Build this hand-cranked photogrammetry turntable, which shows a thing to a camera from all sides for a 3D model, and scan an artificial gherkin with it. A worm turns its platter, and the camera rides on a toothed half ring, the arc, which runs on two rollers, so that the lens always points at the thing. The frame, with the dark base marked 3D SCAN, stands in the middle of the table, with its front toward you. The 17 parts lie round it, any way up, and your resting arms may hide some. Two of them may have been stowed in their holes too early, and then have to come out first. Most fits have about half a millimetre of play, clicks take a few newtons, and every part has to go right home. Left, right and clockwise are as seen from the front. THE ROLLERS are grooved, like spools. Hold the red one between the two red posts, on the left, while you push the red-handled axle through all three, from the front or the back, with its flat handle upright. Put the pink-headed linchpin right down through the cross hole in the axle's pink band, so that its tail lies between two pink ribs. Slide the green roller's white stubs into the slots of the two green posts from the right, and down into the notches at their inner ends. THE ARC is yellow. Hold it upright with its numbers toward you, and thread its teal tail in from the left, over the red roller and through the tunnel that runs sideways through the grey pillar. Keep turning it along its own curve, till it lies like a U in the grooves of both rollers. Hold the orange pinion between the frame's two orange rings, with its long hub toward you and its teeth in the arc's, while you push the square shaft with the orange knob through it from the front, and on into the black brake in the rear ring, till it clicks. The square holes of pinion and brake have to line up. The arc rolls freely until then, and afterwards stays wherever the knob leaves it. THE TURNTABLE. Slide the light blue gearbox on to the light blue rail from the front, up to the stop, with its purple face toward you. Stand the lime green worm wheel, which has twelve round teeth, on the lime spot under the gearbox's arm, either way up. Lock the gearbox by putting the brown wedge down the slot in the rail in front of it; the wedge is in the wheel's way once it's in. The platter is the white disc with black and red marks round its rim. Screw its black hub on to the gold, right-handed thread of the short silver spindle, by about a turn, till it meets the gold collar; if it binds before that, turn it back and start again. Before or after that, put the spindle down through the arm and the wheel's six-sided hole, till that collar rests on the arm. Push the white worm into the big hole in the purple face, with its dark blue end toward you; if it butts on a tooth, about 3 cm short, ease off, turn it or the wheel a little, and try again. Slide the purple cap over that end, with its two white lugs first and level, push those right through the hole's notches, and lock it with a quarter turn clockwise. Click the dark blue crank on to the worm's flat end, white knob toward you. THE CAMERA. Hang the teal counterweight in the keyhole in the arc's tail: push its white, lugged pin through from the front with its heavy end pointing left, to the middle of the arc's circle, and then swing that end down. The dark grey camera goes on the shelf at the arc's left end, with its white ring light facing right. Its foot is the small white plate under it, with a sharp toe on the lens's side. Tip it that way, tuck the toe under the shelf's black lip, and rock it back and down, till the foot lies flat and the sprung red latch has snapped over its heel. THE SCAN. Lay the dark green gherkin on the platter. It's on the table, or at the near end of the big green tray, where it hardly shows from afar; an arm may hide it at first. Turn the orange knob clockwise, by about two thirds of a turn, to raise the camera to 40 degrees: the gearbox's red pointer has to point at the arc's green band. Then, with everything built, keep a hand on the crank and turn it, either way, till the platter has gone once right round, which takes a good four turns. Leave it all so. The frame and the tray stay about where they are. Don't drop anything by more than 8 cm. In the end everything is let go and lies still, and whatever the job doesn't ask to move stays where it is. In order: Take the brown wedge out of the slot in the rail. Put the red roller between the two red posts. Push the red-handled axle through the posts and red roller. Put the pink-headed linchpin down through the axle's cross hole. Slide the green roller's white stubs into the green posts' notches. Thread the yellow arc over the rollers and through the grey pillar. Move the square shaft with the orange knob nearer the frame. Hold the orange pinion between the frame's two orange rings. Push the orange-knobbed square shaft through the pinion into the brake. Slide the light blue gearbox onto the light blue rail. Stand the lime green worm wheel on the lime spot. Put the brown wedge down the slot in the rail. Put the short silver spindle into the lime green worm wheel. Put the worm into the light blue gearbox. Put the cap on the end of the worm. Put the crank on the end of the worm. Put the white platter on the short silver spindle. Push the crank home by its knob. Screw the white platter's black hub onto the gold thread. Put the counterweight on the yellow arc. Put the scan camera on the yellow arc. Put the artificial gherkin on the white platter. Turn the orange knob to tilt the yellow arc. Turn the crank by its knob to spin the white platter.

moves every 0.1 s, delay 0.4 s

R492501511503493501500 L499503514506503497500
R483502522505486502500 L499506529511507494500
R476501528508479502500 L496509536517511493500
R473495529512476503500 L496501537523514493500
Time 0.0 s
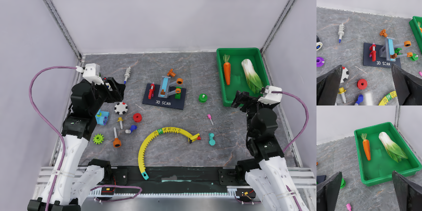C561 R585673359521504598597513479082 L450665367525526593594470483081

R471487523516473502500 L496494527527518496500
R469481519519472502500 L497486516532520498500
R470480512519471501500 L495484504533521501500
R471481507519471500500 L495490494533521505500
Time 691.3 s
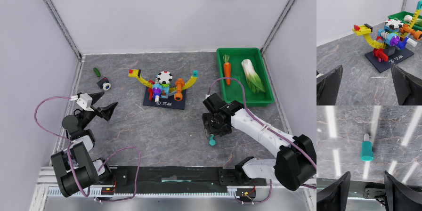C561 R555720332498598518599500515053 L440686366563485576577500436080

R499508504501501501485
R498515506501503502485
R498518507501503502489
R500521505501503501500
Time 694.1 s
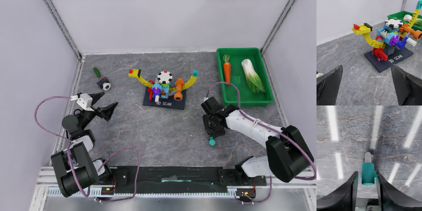C561 R554731335497598519599501512018 L440686366564486576577499436080

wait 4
R500488499
R500476499
R497472504505503502490
R492470513511507505490
R488474521517511507490
R487478526519514509490
R483480530521516511490
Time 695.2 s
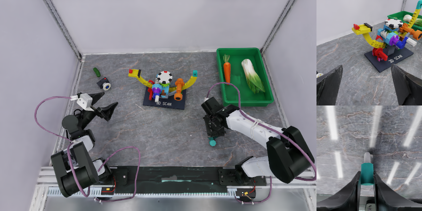C561 R554729334498598518599500512018 L440686366564486576577499436080

R482481532522516512490
R481481532522517513490
R479478534522517514490
R478475535523517516490
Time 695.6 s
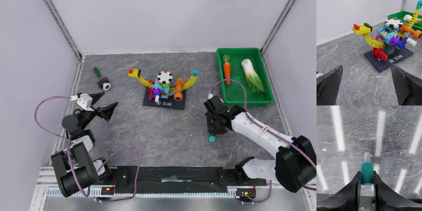C561 R553723339494594533600505502018 L440686366564486576577499436080

R478473536523517517490
R478471536523516519490
R478468536523516520490
R477465536523516521490
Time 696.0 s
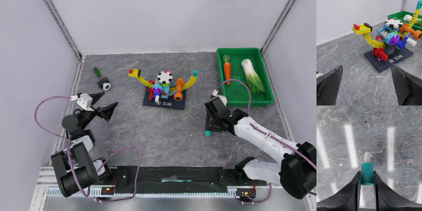C561 R549720345492586550598515489018 L440686366564486576577499436080

R477462535523515522490
R477460534522515523490
R478458533522515524490
R479455531522514525490
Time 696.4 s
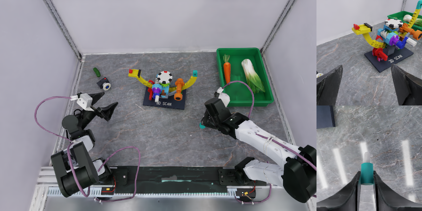C561 R545716352489576565593531479018 L440686366564486576577499436080

R479454529522514526490
R480452528522513527490
R481450527522513527490
R482449525522512528490
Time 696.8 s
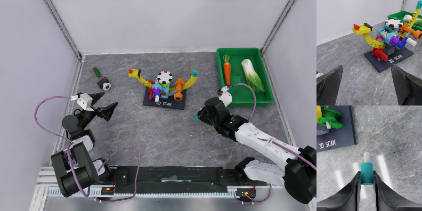C561 R541711359487563577583549473018 L440686366564486576577499436080

R483448523521511529490
R484448521520511529490
R485448520520510530490
R486449518520509530490
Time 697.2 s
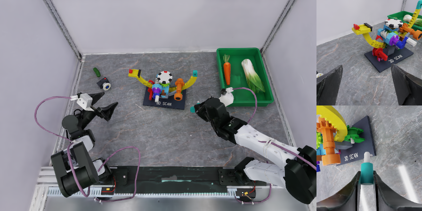C561 R538704364486548586569567473018 L440686366564486576577499436080

R488453516519508530490
R489455515519508530490
R490454513519507531490
R492459514519506529490
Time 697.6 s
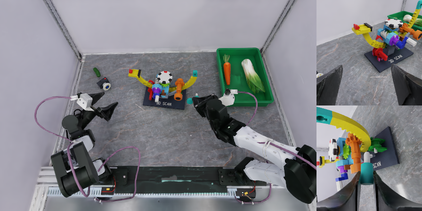C561 R535695369486532594550584478018 L440686366564486576577499436080

R496463515518505528490
R497467515515503521490
R498469514512502516490
R499469513511501512490
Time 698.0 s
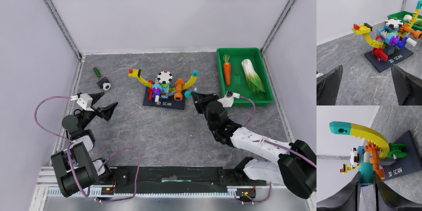C561 R534690372488518598530594486018 L440686366564486576577499436080

R500472513509501510490
R498475514508500508490
R496475514507499507490
R495474514507498507490
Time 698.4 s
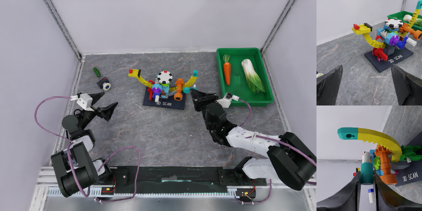C561 R533688375489511599518598492018 L440686366564486576577499436080

R494471515508498507490
R493469513508498508490
R492469510508497508490
R492469508508497507490
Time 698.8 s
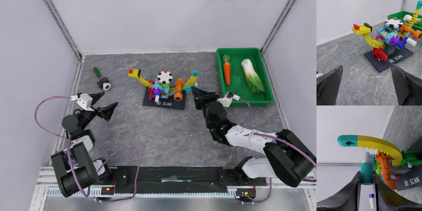C561 R535690377491511599518598491018 L440686366564486576577499436080

R493469507508498507490
R493469508508498507490
R493469508508498507490
R494473506508498506490
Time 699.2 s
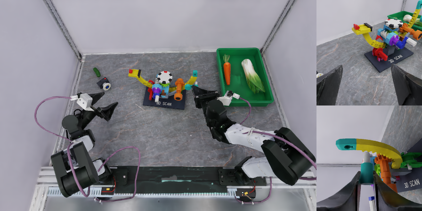C561 R535690378491511599518598491018 L440686366564486576577499436080

R497483503505499504490
R498495501
hold
hold
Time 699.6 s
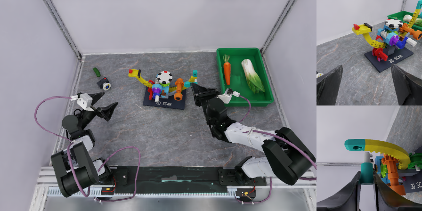C561 R533683380489505599513599496018 L440686366564486576577499436080

hold
hold
hold
R500500501
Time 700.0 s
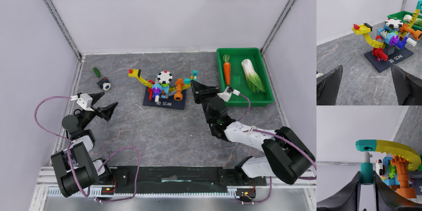C561 R533682380489503599512599498018 L440686366564486576577499436080

hold
R500500502
R500501503
R500502503
R500502503
R500502502
hold
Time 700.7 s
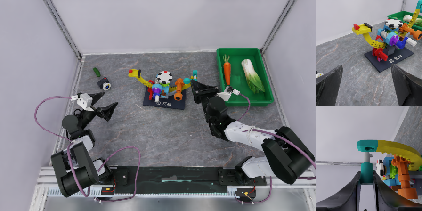C561 R533681381489503599511599498018 L440686366564486576577499436080

hold
hold
R500501501
R500501502
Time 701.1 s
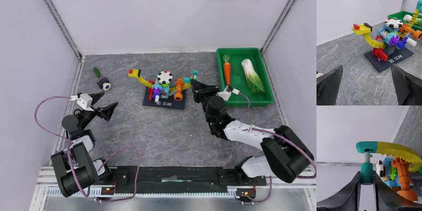C561 R533682382489503599511599498018 L440686366564486576577499436080

R500501503
R501501503
R501502503
R500501502
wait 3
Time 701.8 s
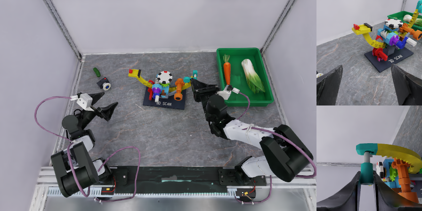C561 R533682383489503599512599498018 L440686366564486576577499436080

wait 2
R500500501
R500500503
R501500504
R501501504
R501500504
R501500505
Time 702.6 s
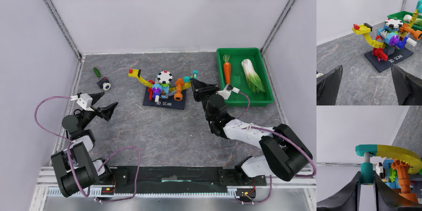C561 R533682383489503599512599498018 L440686366564486576577499436080

R501499506
R502499507
R501499506
R501499506
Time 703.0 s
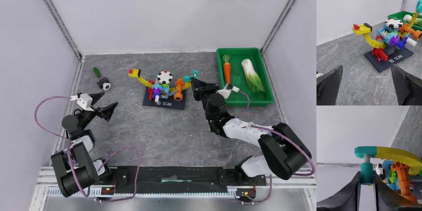C561 R533682385489504599512599498018 L440686366564486576577499436080

R501499505
R501499504
R502499504
R501499504
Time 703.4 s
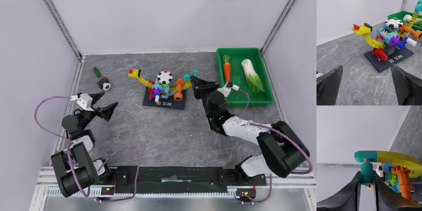C561 R534682387489504599512599497018 L440686366564486576577499436080

R501499503
R501499502
hold
hold
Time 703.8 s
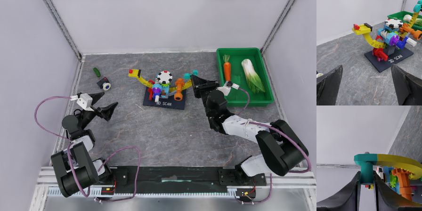C561 R534682388488504599512599497018 L440686366564486576577499436080

hold
R502499502501502500490
R504498503
R504498503
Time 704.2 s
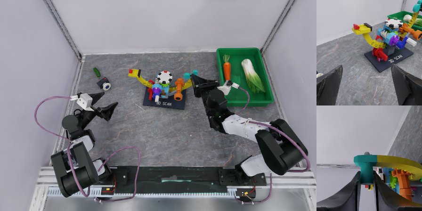C561 R534682388488504599512599497018 L440686366564486576577499436080

R504498502
R503499501
R503498501
R503498501
R503498501
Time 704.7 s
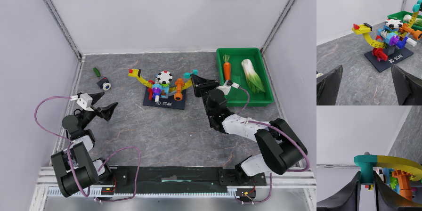C561 R534682389489504599512599497018 L440686366564486576577499436080

R503499501
R503499501
R503499501
R503499501
R502498501
R502498501
R502498501
R502498501
R502498501
R501498500
R501498500
R501498500
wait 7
R500500500500501499490
R500501500499500497490
R498501500499500494490
R497501499498500490490
R497501499498500487490
R497501499497500486490
R498502499496500481490
R498502499495500477490
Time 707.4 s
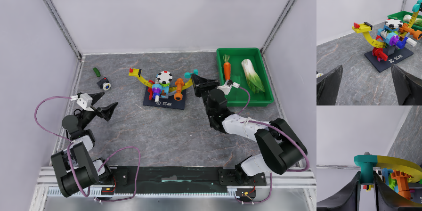C561 R534682389490504599515599498018 L440686366564486576577499436080

R498502499494499473490
R498502498494499471490
R499503498494499470490
R499503497495499469490
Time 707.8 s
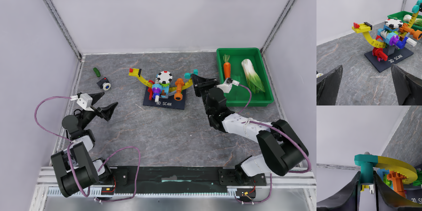C561 R534682389491507599529596496018 L440686366564486576577499436080

R499503497495499469490
R499503497495499469490
R499503497494499469490
R499503497494499469490
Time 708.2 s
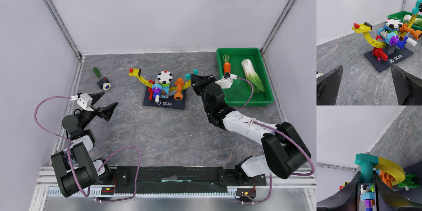C561 R534682389494513599552585491018 L440686366564486576577499436080

R499502498494499470490
R500503498495500470490
R500503498495500470490
R500503498495500470490
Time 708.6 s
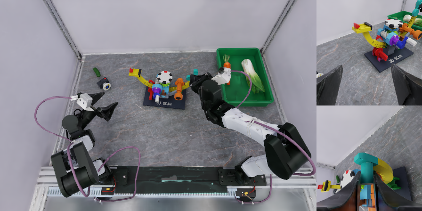C561 R534683389499519598574567488018 L440686366564486576577499436080

R500503498494500469490
R501503497494500469490
R501503497494499469490
R501503497494499470490
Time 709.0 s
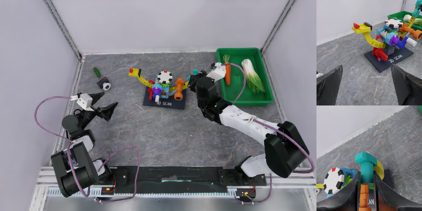C561 R535683389504522597589544486018 L440686366564486576577499436080

R500503497495499477490
R500503497496500485490
R500503497497499491490
R500503497498500494490
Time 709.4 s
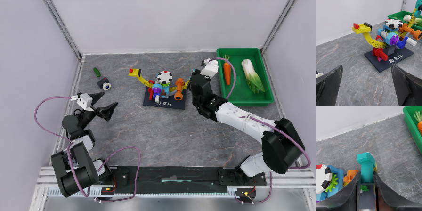C561 R535682389511524597597519485018 L440686366564486576577499436080

R499503497498500496490
R499503497498500496490
R499503497498500497490
R500503497
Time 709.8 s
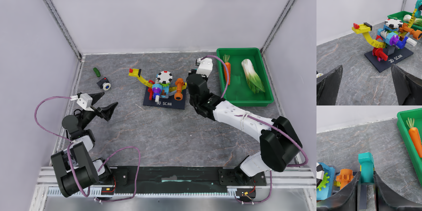C561 R535683389513524596599508485018 L440686366564486576577499436080

R500503498
R501503498
R501503499
R501502499
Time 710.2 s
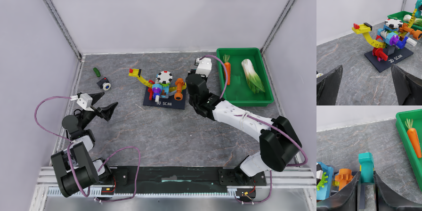C561 R535682389513524596599506485018 L440686366564486576577499436080

R500502499
R500502499
R500502499
R500502499
